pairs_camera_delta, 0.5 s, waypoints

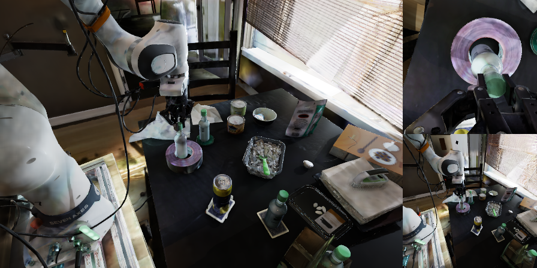R -82 -29 732, 1 77 64, 73 -44 53, 26. Camera 647, -3 -75 -66

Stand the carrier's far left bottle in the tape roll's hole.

position x=+3 y=+19 z=+18 rotation rx=+1.0 ry=+1.2 rz=-0.7 grip=-26
